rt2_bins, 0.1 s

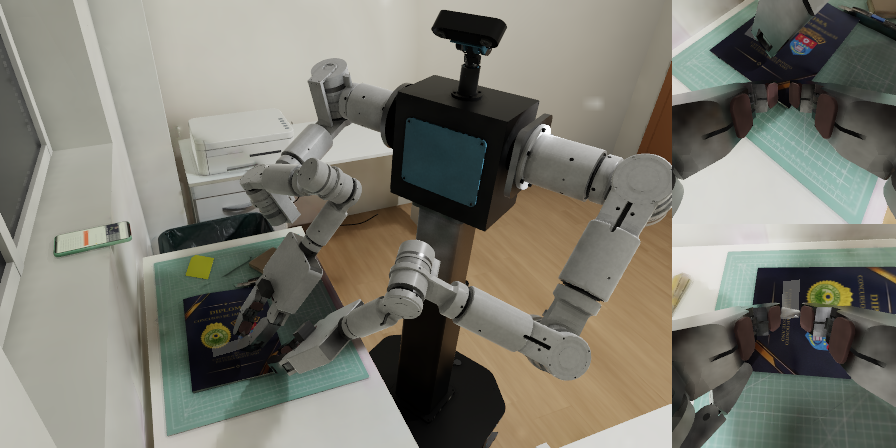R 578 -198 51, 54 -29 -79, -50 -87 -2, 33. L 552 -97 42, 9 -66 -75, -99 -11 -2, 28. Base. Head 0 46. Camera 1052 519 957, -62 -55 -56, -66 75 0

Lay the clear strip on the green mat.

0 127 130 129 129 127 130 173 129 131 130 128 129 128 172 128 128 128 128 128
